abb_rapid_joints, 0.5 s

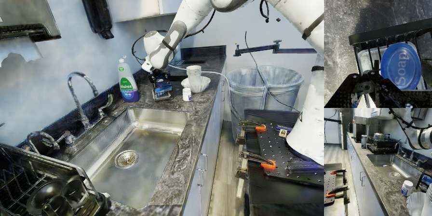R joints -17 46 -10 -86 -16 143 -117, 684 -353 50, 9 -33 -94, -96 -27 0, 64. Camera 277 564 431, 37 -80 -48, -93 -35 -14
MoveAbsJ [-16.5,45.9,-9.6,-85.5,-15.8,142.8,-117.3], vmax, fine, tool0;
g_MoveTo 63.9;

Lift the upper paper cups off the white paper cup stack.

MoveAbsJ [-15.9,38.6,-9.9,-89.3,-15.9,138.5,-116.2], vmax, fine, tool0;
g_MoveTo 65.3;
